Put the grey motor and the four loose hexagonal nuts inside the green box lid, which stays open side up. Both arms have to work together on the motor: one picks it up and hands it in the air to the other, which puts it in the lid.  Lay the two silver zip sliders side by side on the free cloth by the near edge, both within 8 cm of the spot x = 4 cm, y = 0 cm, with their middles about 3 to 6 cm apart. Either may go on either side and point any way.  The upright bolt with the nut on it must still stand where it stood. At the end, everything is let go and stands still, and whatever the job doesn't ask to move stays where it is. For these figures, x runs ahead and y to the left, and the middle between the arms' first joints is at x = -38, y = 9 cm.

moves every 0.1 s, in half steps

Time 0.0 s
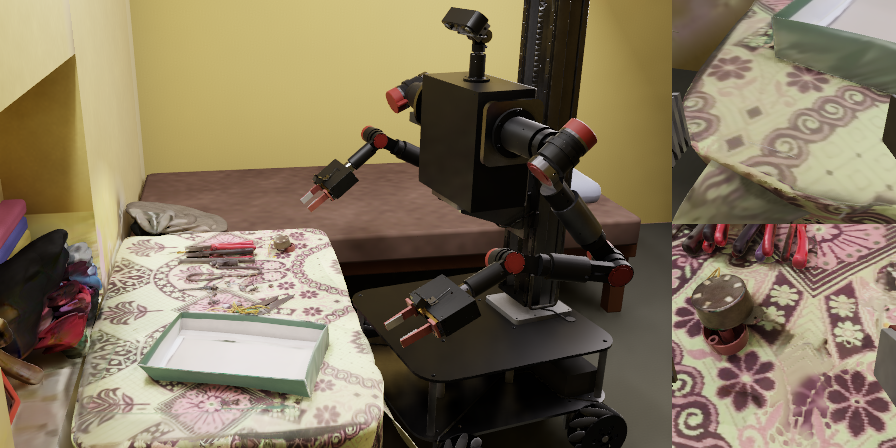C520 R480683798425561474467499594070e588667850 L532687600414540467464500593070e662671648

R494502491503498495500
R483500482507496490500 L501508506
R468502465513492480500 L501508506
R453504451519488472500 L501506503
R438500438523486465500
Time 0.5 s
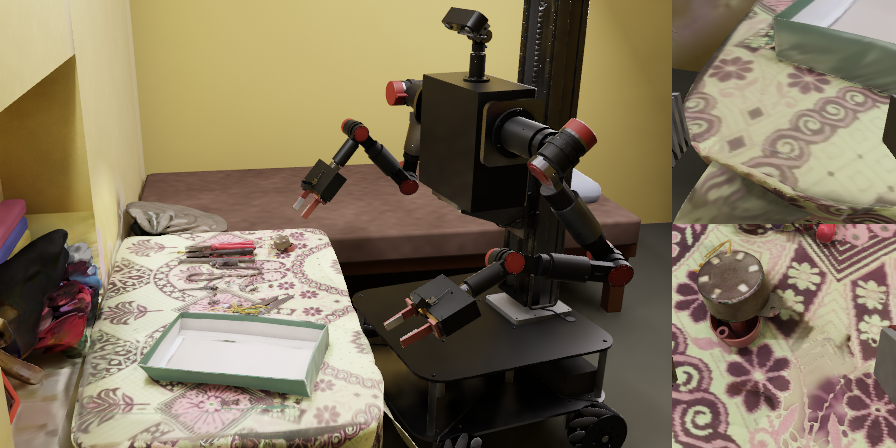C520 R475687792439576478461496592070e562678840 L532687600414540467464500593070e662671648

R433504430527484458500
R440510435523486465500
R446522448519488474500
R466524471510494488500
R483520489
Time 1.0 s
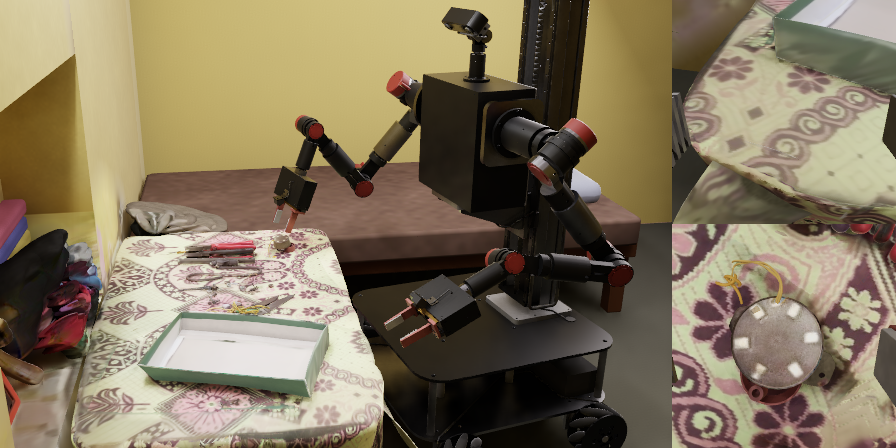C520 R462694777467594489448492585070e524673819 L532687600414540467464501593070e662671648

R492512497
R496500499
R496496499
R496496499
R494496501
R497498501
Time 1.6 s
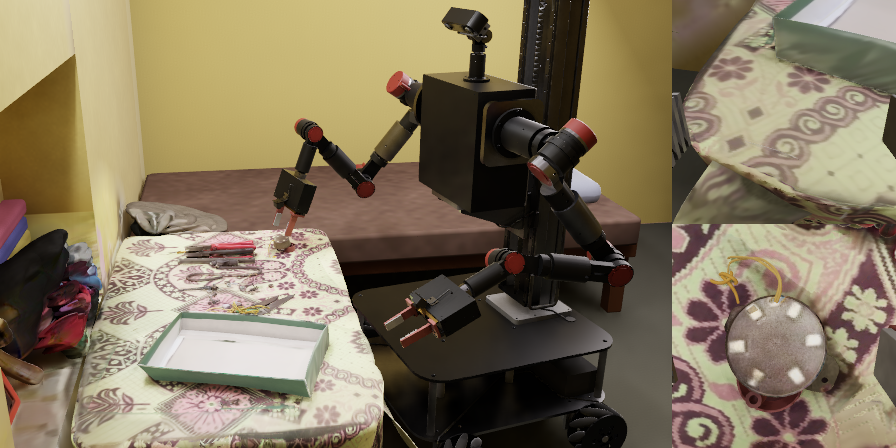C520 R462695778467594489449492585070e525674820 L532687600414540467464501593070e662671648

hold
hold
R495516504498500499500
R492532509
R495542508
R499546504
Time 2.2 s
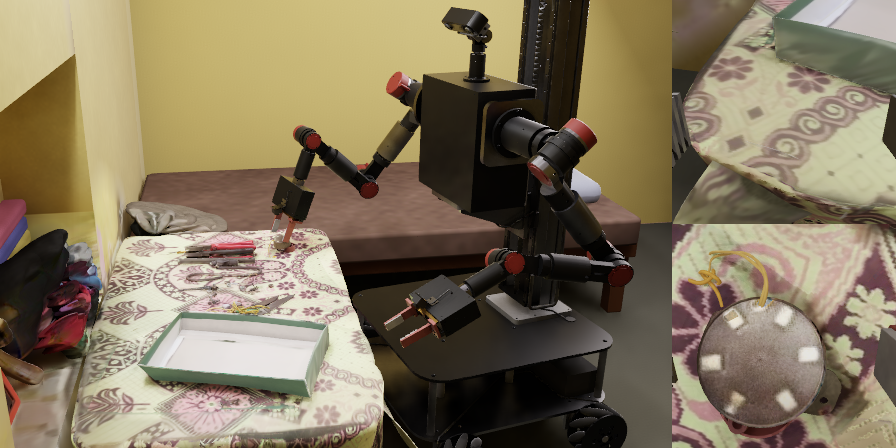C520 R460702779467594488449493586070e528675822 L532687600414540467464501593070e662671648

R502534501499500497460
R500518500499500497460
R500506500500500500460
R502502501500500500460
R500500500500500500460
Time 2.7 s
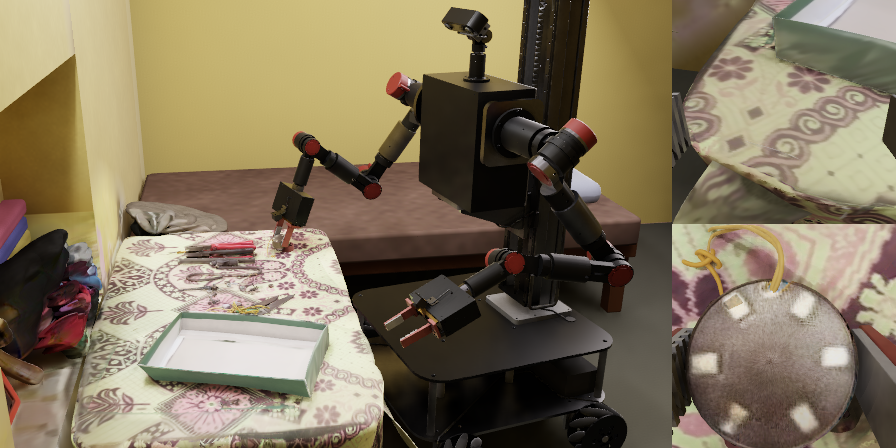C520 R461706779468594488449494586051e530676823 L532687600414540467464501593070e662671648

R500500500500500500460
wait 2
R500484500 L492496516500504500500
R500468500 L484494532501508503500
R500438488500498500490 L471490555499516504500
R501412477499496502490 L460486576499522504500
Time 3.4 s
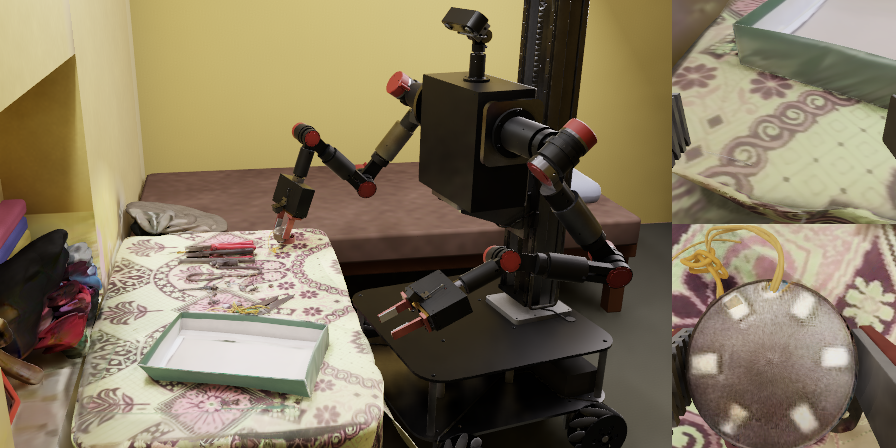C520 R461699779469595489448493585051e526674821 L528686608412539473471500596070e662671647

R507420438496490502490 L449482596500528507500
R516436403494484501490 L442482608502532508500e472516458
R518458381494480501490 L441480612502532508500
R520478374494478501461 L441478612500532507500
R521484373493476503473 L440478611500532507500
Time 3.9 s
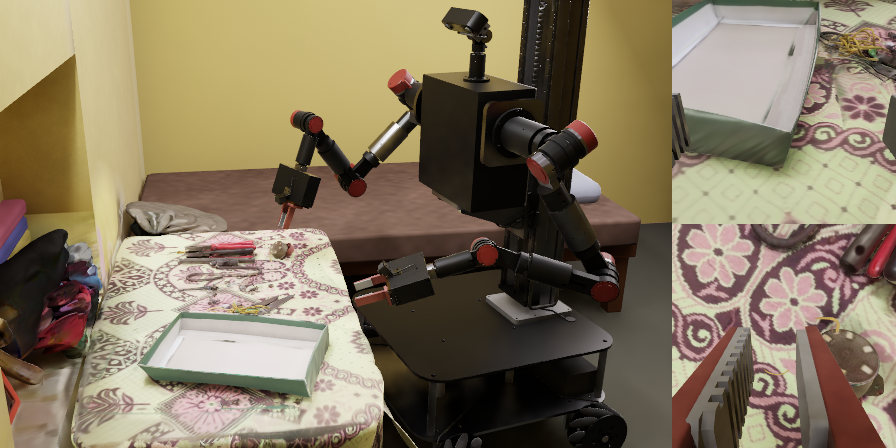C520 R465684754470593480436496577015e517668803 L513681637405532500500498600070e653676638

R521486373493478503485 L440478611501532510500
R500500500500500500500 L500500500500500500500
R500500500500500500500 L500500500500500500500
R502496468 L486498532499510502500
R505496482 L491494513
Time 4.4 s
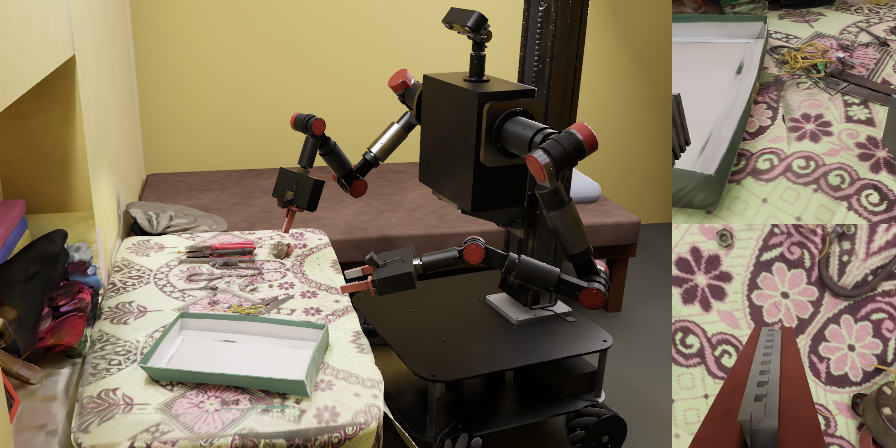C520 R467682739471592474430497571000e517666795 L506679650405529513513498599070e645678634

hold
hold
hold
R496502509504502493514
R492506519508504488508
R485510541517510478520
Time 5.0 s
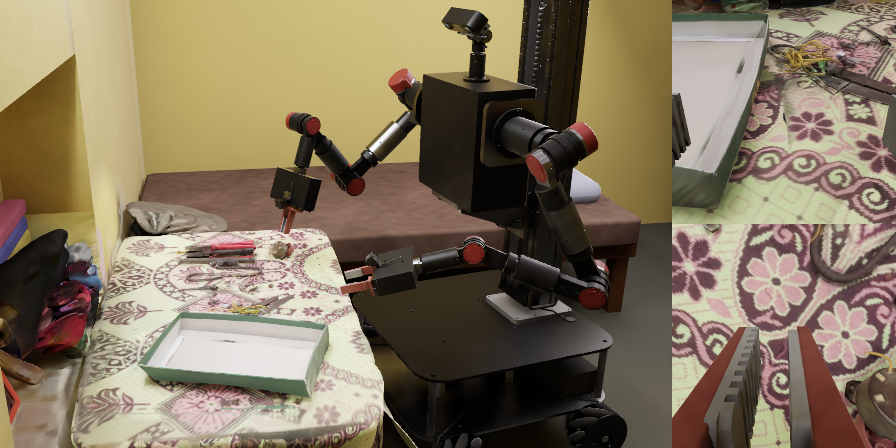C520 R467683741475594478431498572009e515664795 L506679649405530513512498599070e645678634

R479514558524514468516
R473514571528516461533
R470516579533518457524
R472522572530518458533
R476528566527516463522
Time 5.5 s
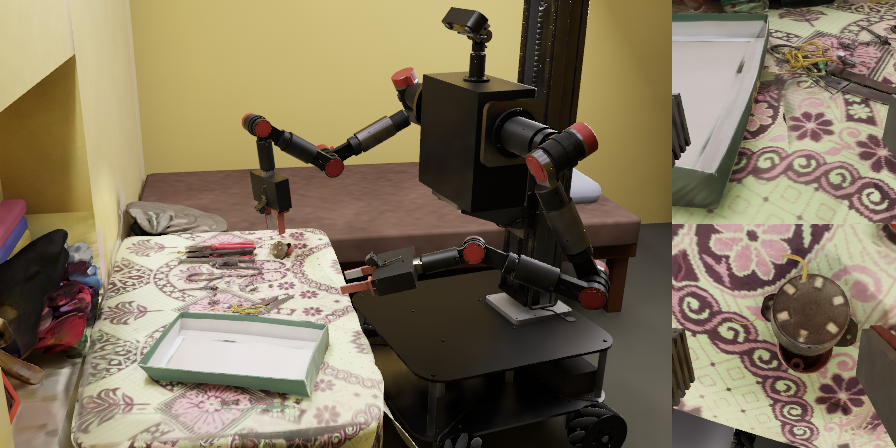C520 R460688760510599506443501582058e499649793 L506679649405530513512498599070e645678634

R485532541516510479512
R496536517504504493500
R501526506
R502514501
R502506501
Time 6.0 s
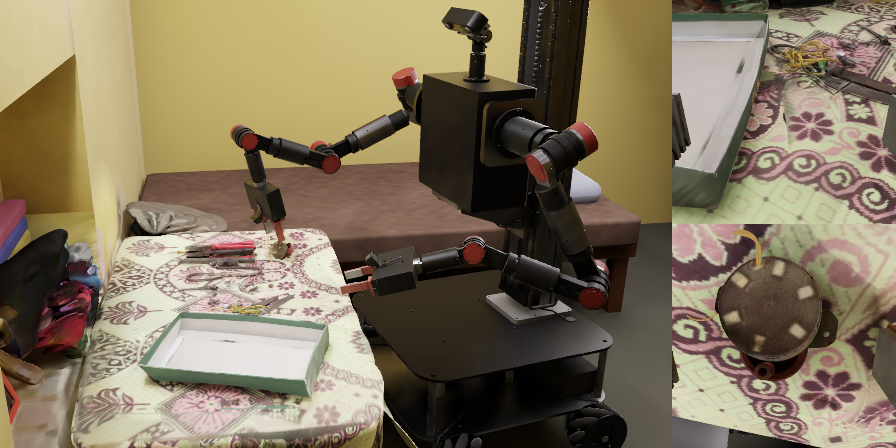C520 R459696766521597512447501585069e497647794 L506679649405530513512498599070e645678634

Re505502492
Re504500491
hold
hold
hold
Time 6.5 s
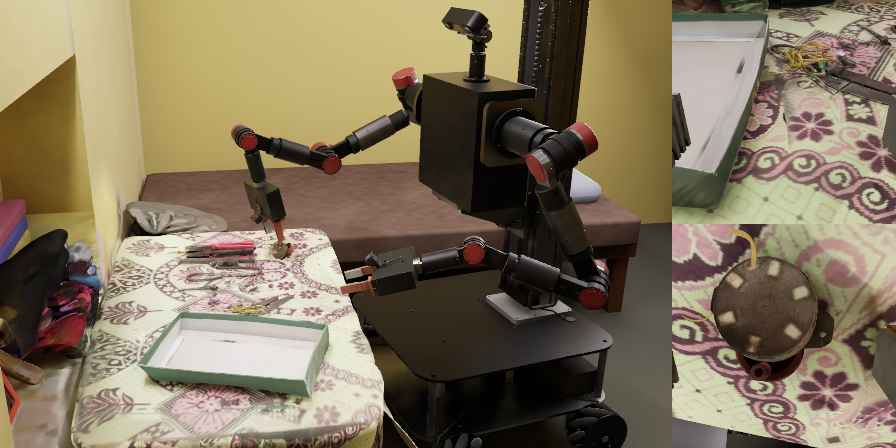C520 R458696766521597513447500585069e498647793 L506679649405530513512498599070e645678634

hold
hold
R505510496501502498500
R510520495
R512534496502504501500
R512548496502506501500
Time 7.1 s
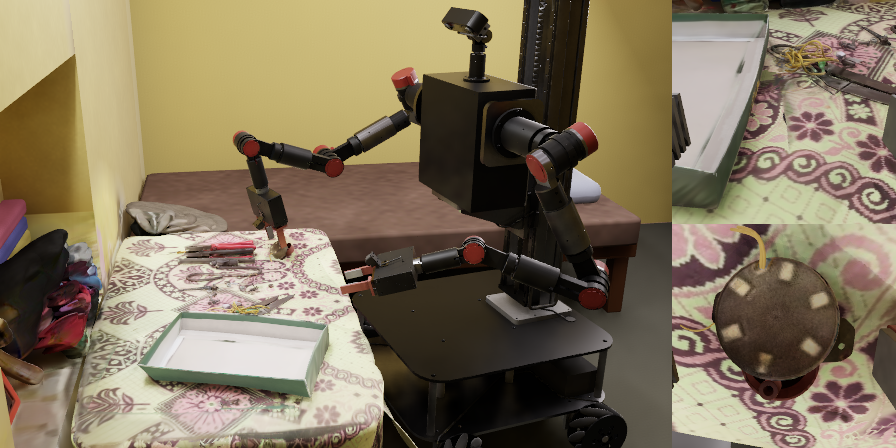C520 R460701765521597513449500586069e500649793 L506679649405530513512498599070e645678634

R508540498
R503528499
R500518500500500500460
R500510500500500500460
R500504500500500500460
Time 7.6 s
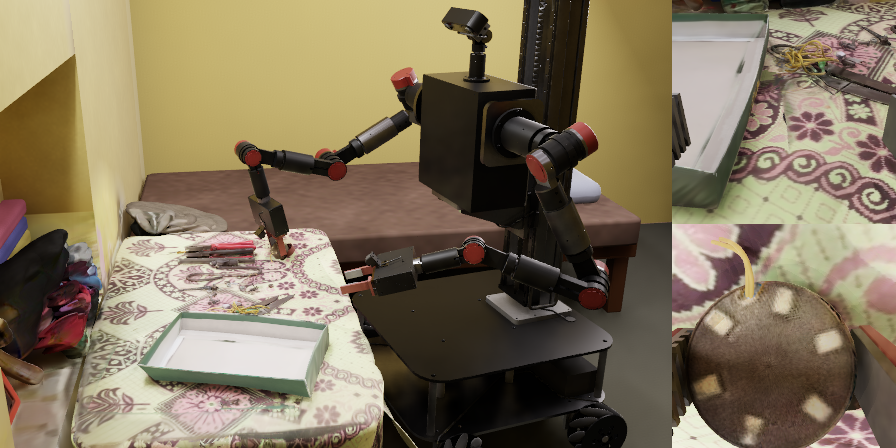C520 R461707765521597513449500586050e502652793 L506679649405530513512498599070e645678634

R500500500500500500460
R500502500500500500460
R500502500500500500460
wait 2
R500484500 L496500507
R500468500 L494498513502504501500
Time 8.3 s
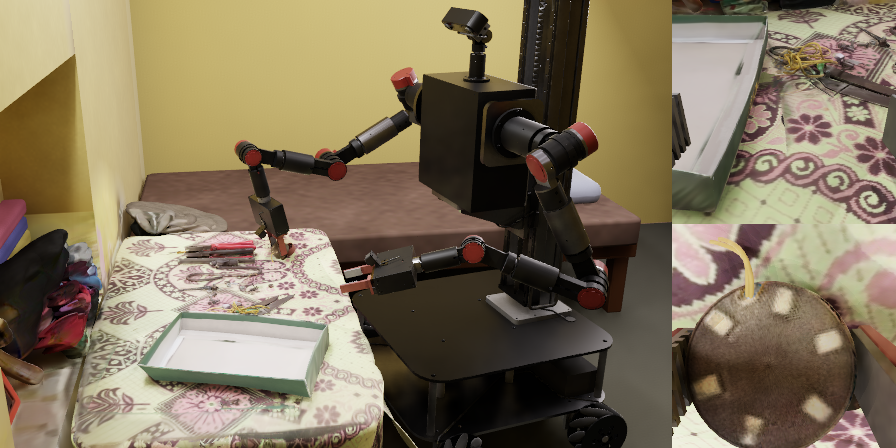C520 R461706765522597513449500586050e502651793 L506679650405529513513498599070e644678634

R502436489497498501490 L487496523501508503500
R501410479495496504490 L484494532501508503500
R508420441487488513490 L476490544501512503500
R517436404480480520490 L471488555499516504500
R523456384478476524490 L466486564500518507500
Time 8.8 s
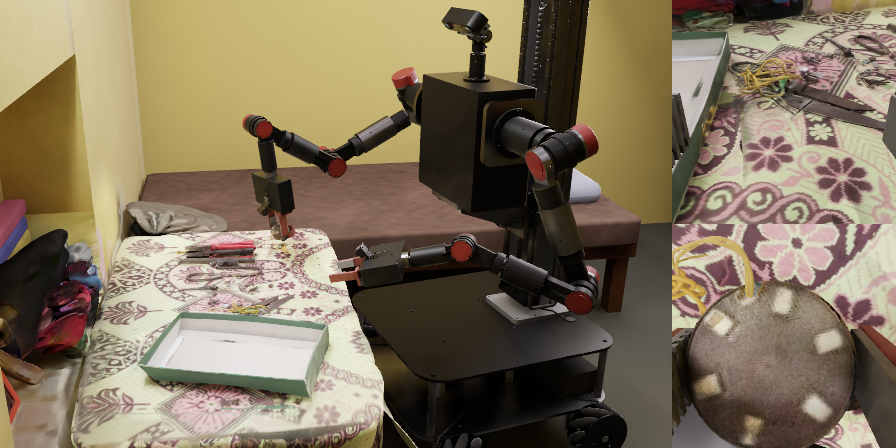C520 R463686750509600503440503580050e502648786 L500677662406526524524498597070e636680631

R526476376475476524490 L462488569501520506500
R528482373474474526490 L462484569499520504500
R529482371474474526490e556518451 L461482570499520504500
R529482375475474524490e555514452 L466484564501520506500
R531482372475474524490 L467486557501518506500
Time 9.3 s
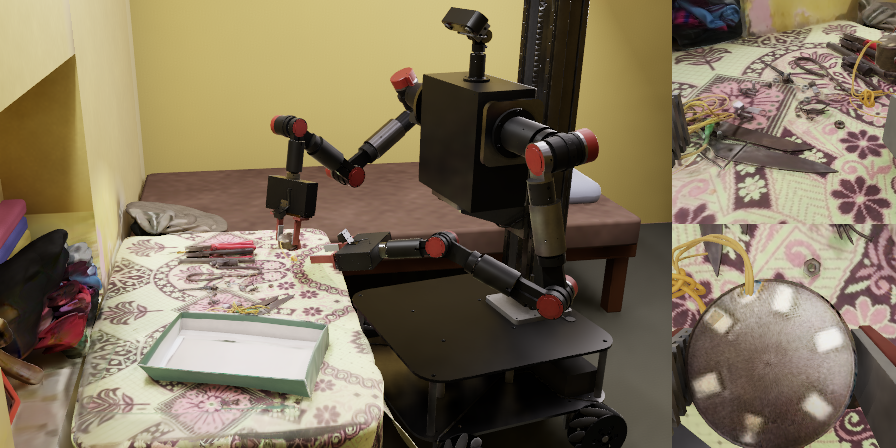C520 R470681716487597478422504562050e515652775 L490673680412522542542499591070e620680625

R528482384476476522490 L472488546499514504500
R524484397478480519490 L480492537499510504500
R518490428486486515490 L486494525501506503500
R511492454492490509490 L491494518500506500500
R505496477495496504490 L495496508
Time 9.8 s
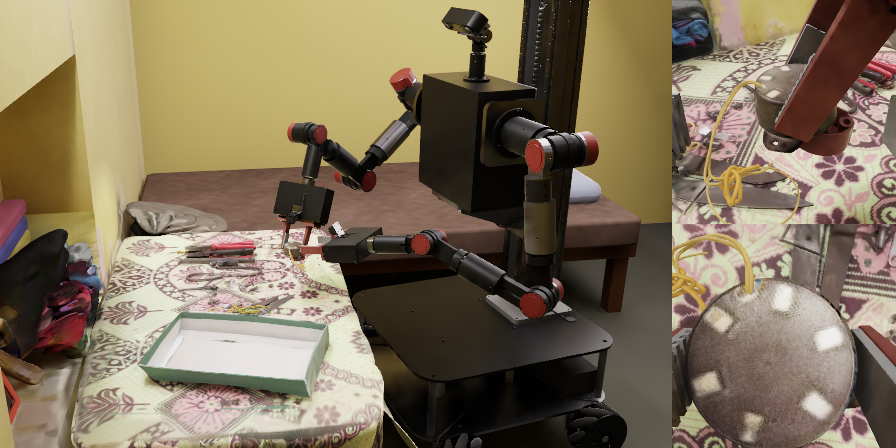C520 R475678695479590462414501550050e522654770 L486671688415520549550500587070e611679623

R501500496
hold
hold
hold
L491506506
L480510513501500503500
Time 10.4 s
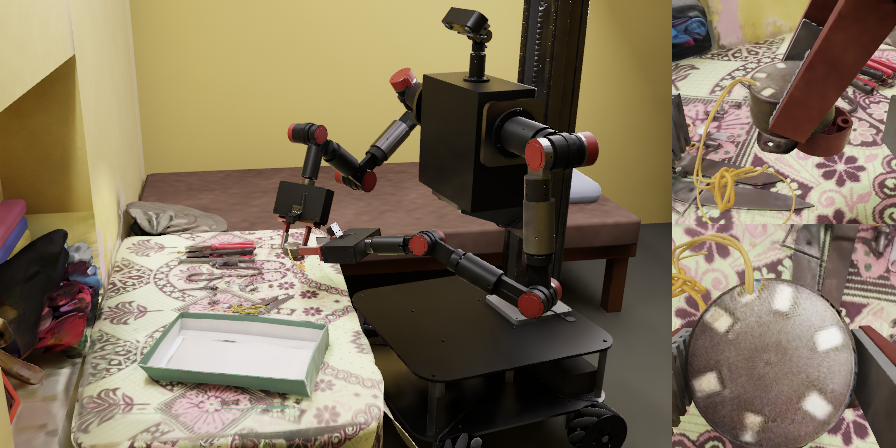C520 R475678695478590462414500550050e522654770 L485672689415520549550500587070e610679624

L463516524502500504500
L452522530502498504500
L459516526
L472510517502500501500
L482508512502500501460
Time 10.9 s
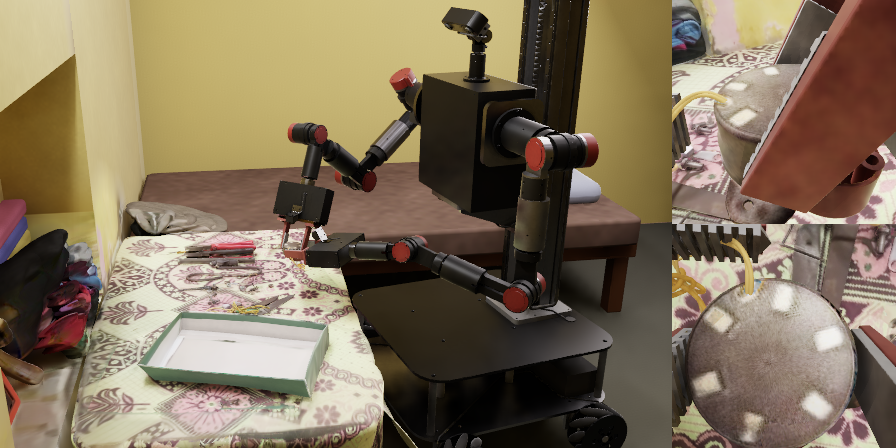C520 R475678695478590462414500550050e522654770 L475677695414517549549500587066e604679631

L490502508501500503460
L495502504501500503460
L497500501500500500460
L500500500500500500460
L500498500500500500460
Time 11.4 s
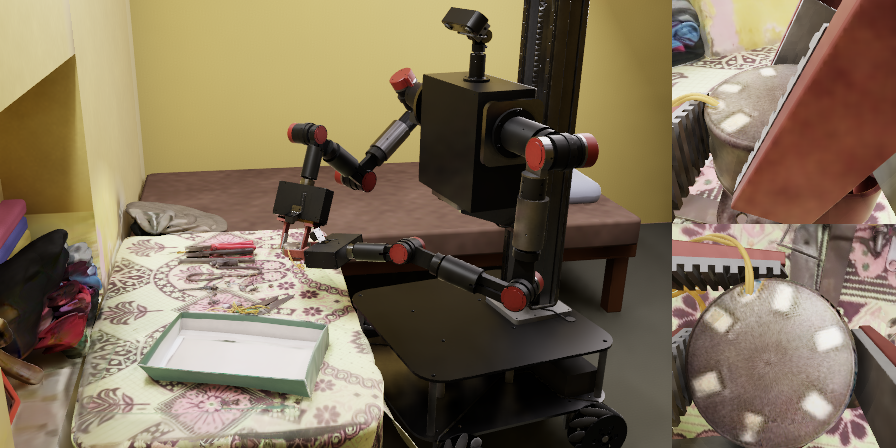C520 R474678695478590462414500550050e522654770 L474677696414516549549500587051e603679632

hold
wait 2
R500500500500500500514
R501500498500500500513
R501500498500500500509
hold
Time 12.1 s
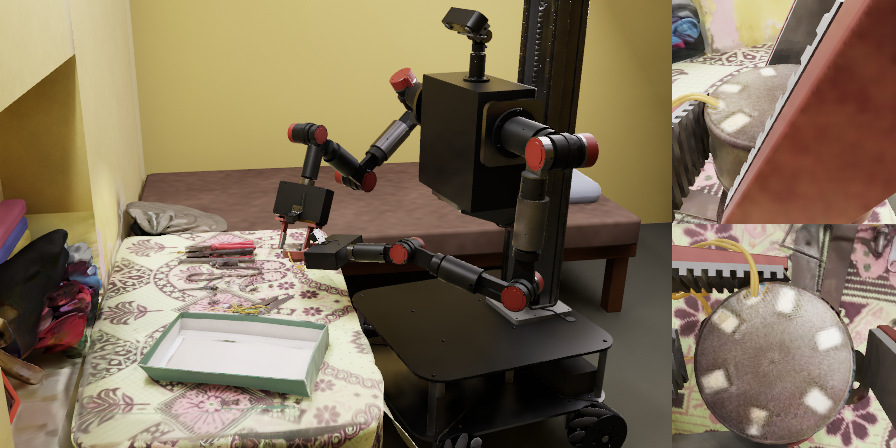C520 R475678695478590462414500550062e522654770 L474678696414517549549500587051e603679632

R503484507
R508470513
R507458522 L514498490
R504450527501504498500 L528496480
R479488522504512498500 L513498454501496498490
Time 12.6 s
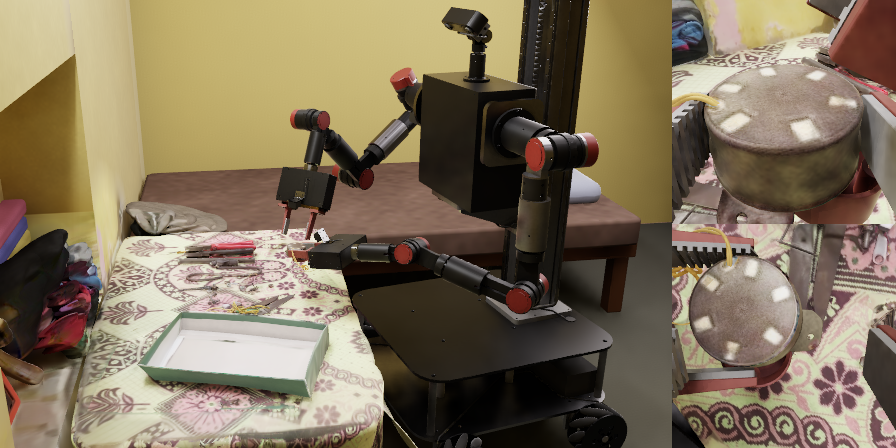C520 R476670699478590463415500552062e520652769 L477677693414517548549500587051e605679629

R455526514504518498500e501496496 L496504428501492496490
R447542511505522496493e502498497 L462508411501488496490
R445548512506524494493 L431512400501484496490
R444546509503522495493 L419512397502482494490
R443546511505522496495 L421512398503484495490
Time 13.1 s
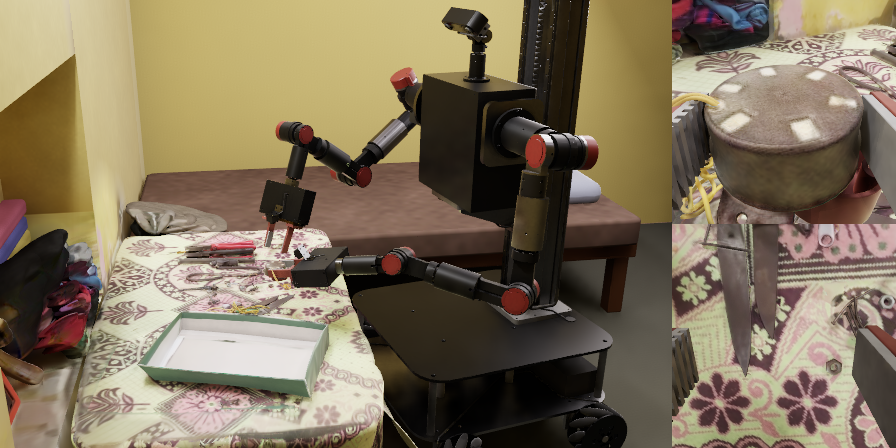C520 R463680702475592471426501567055e519650769 L465680670410520538538497592051e600676621

R443548511505522496494 L420510395503484495490
R444546509505522496500 L420512395502482494490
R445548512505522496494 L417508396502482494490
R445546512505522496500 L419508397503484495490
R450550515504516498500 L424520400502484497490
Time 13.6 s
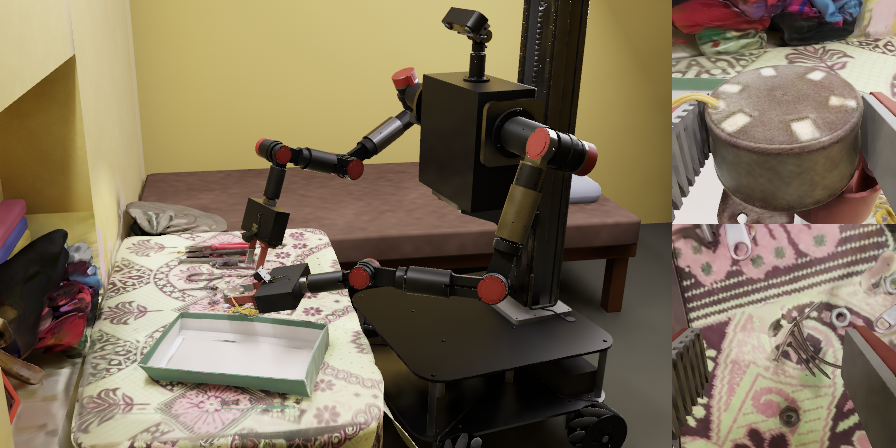C520 R447695705474595482443500582047e512644769 L441684639406525523522493597051e583666615

R455552518503512499500 L427524407502484497490
R468548520501506498500 L451556437501490496490
R481538519 L473584468
R490526512e507506500 L489572488
R496514507e509502494 L499552497
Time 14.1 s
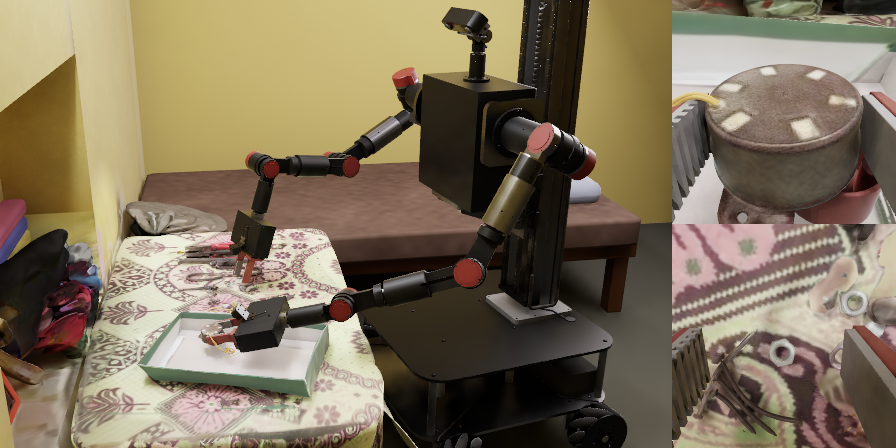C520 R439704710473595484447500585047e510643771 L432701627405527517515491598051e572658616

R499506502 L499528502
L499514502
L499502502500498500520
L500502500500498500520
L500502500500500500516
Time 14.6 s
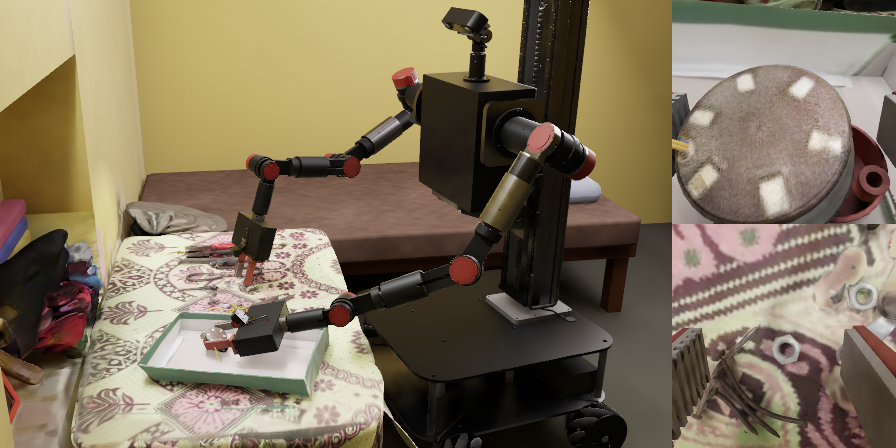C520 R440706710474595484447500585047e510644771 L432703628405526517515491599068e570658618

hold
hold
hold
hold
hold
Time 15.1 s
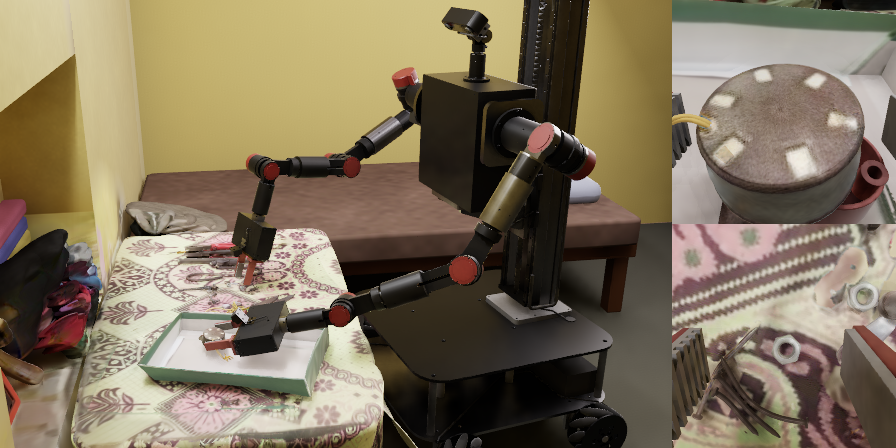C520 R440706710474595484447500584047e510644771 L432703628405526517515491598070e571658617

R497506505500510500475 L506484499
R493514510500520500475 L510468499
R495518508500518500484 L528446494
R496520507501512503495 L540420490
R499518504502508501500 L564432487
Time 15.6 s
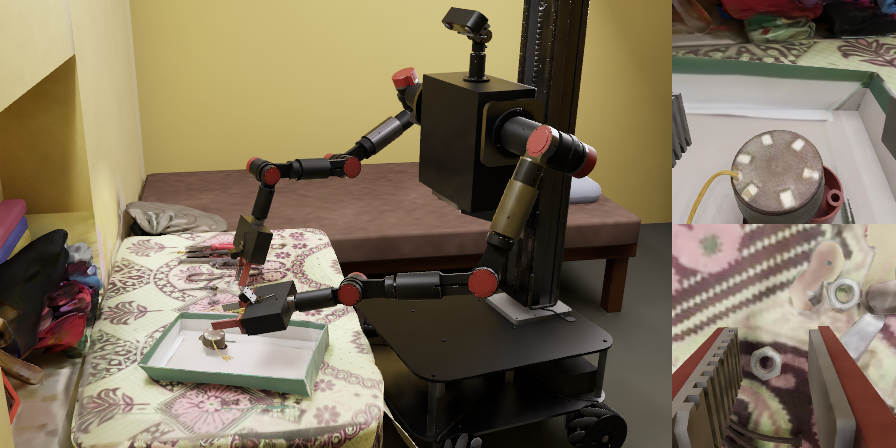C520 R438708712471595487458500591023e511644770 L437690627405526517515491598070e579663613

R501516503 L583456482
R497510501 L565472488
R500506500 L544492491
R500502500499502502478 L521498497
R500502500498502499478 L506502499
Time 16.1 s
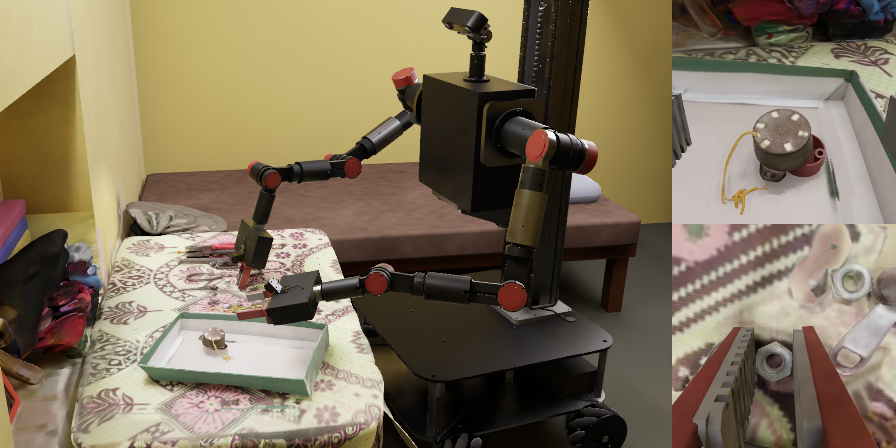C520 R438711712471595488460500591012e511644770 L451682624405526517515492599070e593667607

R500502500500500500488
R499500502500500500490
R500500500500500500490
R500498500500500500490
hold
R500484500 L504498501501500496500
R500468500 L511500502498500492500
R511442490500496500490 L521500501495500485500
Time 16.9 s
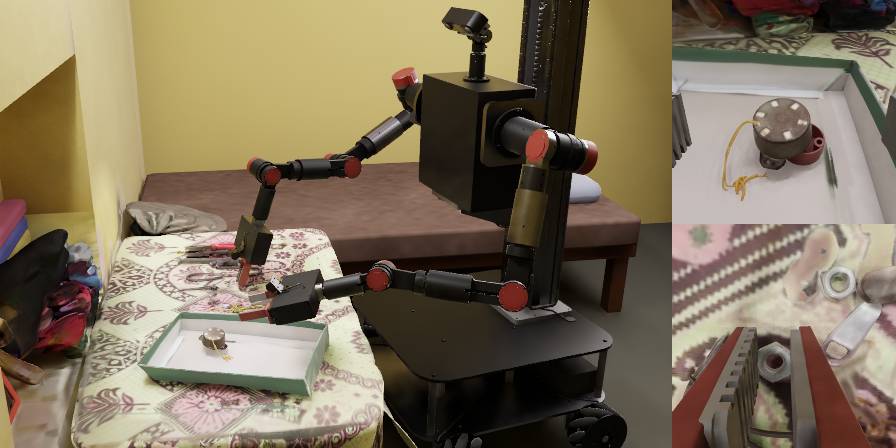C520 R439709712471595488460499592011e511644770 L452683624406530516514492599070e594667606

R520422480500492500490 L532500502494500477500
R553448451500480500490 L542498501492500468493
R580478425500470500490 L551500502490500460493
R596496412500466500490 L556496503488502459491
R598502411500464500490 L557496501488502459493
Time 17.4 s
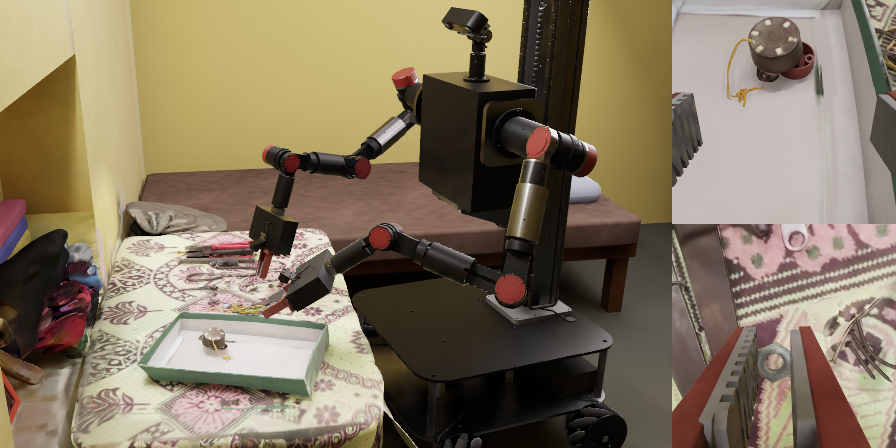C520 R456697695475595481439499579011e518643763 L466683626423562513513496599061e589658597

R599502410498462499490 L555496500488500459492
R599502410498464499490 L554496502490500457494
R575528432500474500490 L544496502491500466494
R552554453500480500490 L534492503493500474500
R526554479500490500490 L523496501495500482500
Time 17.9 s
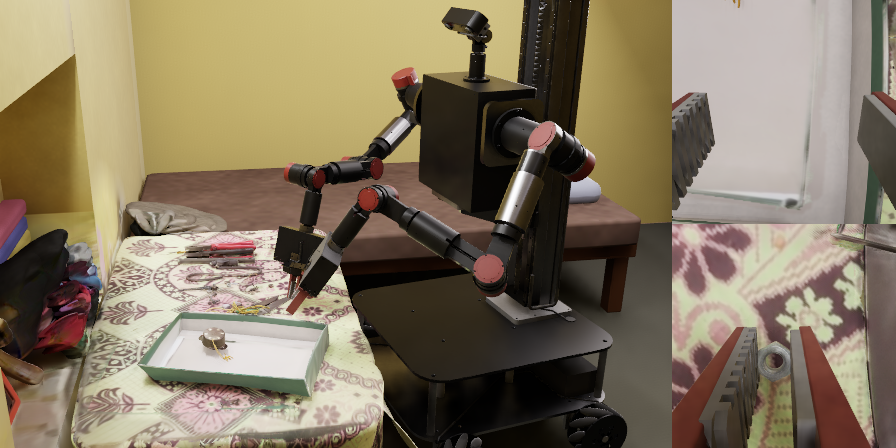C520 R475703678480595475421500562011e526641757 L478683626445583507512499599052e578648594

R508546495 L516498501498500489500
R500532500 L506498502
R500516500
R500506500500500500514
R500502500500500500513
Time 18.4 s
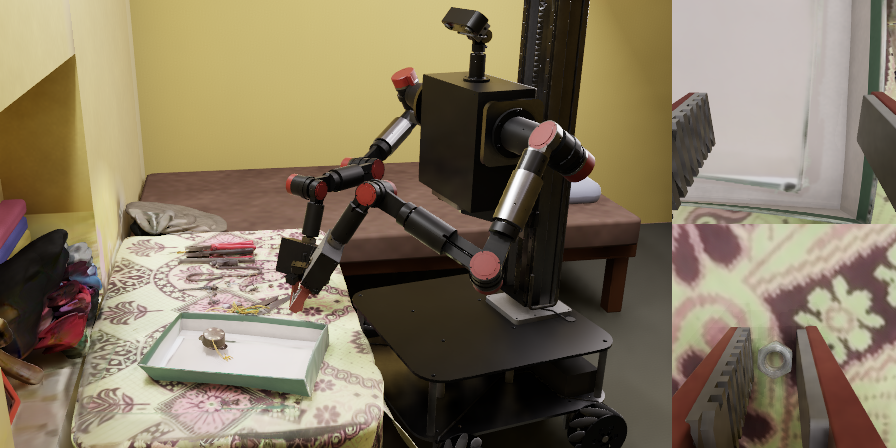C520 R477710677481595474420500560019e527642757 L479682627449586507512500599052e576647594

R500500500500500500508
hold
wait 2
R500484500
R500468500
R493444507500506500500
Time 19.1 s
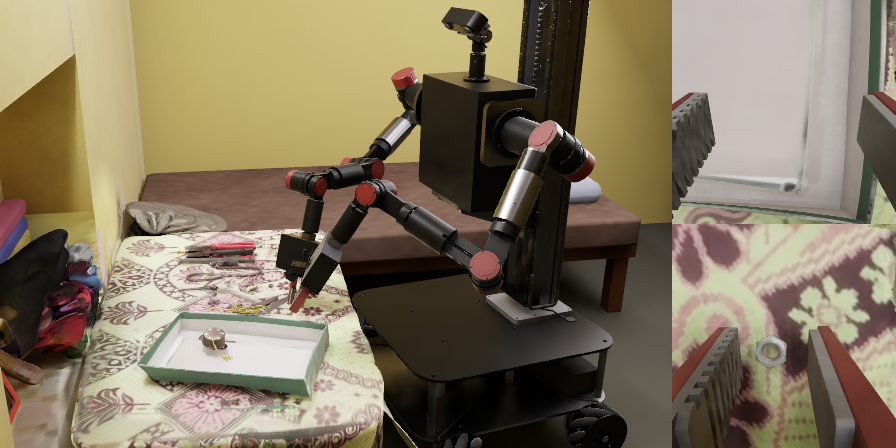C520 R477706678481595475421500561023e527642757 L479682627449586507512500599052e575647594

R484424513501512503500
R459446538498532506505 L500502512
R437474559497550508505 L498506525
R426490569496556509507 L497514553499502502500
R424498572496558509505 L495520573
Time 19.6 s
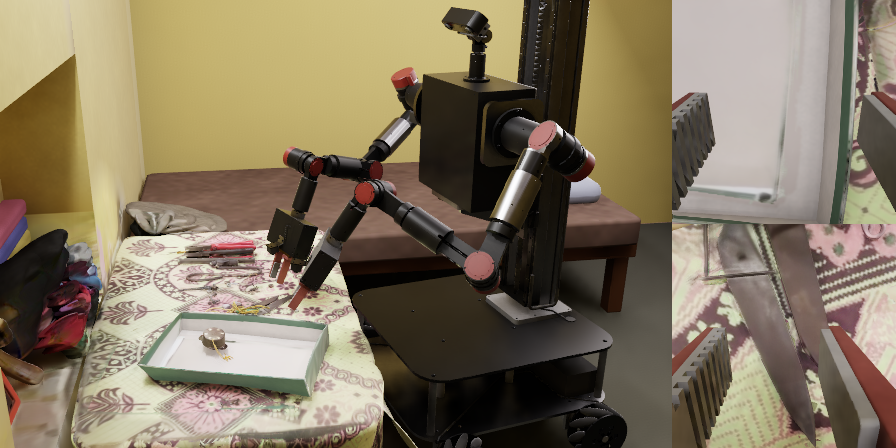C520 R462695690466592483451498587032e525644759 L478684635448585506513500599052e573649599

R424500572498560511506 L494524594
R424500572498560511505 L491526609501502503500
R424498572496558509507 L491528613501502503494
R424496572496558509505 L492530614502502501494e486538598
R433514566497546508500 L491526613e491538606
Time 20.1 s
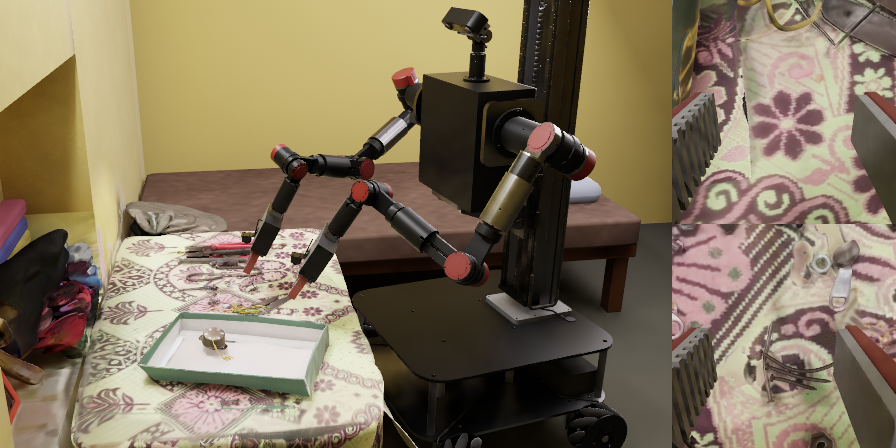C520 R444696708455589502502499600041e520643762 L477691661447585507513500599048e568656617

R440528559498534506500 L493528610501502503500
R461534541501518503500 L495538585
R480534523 L497548553e517528561
R491522511 L497542522e525530550
R496512507 L501536506
